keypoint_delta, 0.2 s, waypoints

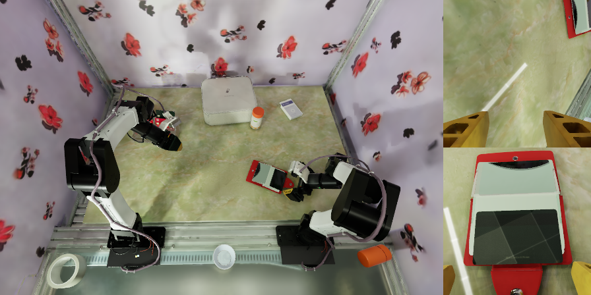R 270 815 316, -66 70 26, 39 3 92, 92. L -174 720 420, 65 76 -8, 62 -59 -52, 41. Camera 851, 0 86 50, 100 0 0

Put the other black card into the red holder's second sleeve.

R502512503495496501498492510 L541507507497502503500498493
